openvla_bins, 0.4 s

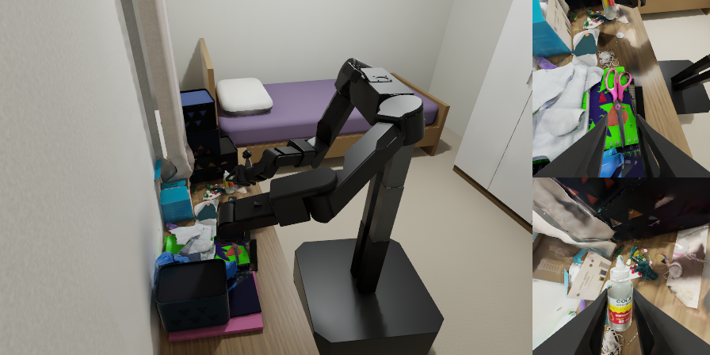R -147 10 1414, -84 23 49, 53 24 81, 34. L -100 184 1115, -1 24 97, 100 -4 2, 40. Camera 904, 0 -83 -56

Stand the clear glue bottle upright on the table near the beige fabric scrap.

162 133 127 183 71 137 58 128 128 128 128 128 128 104
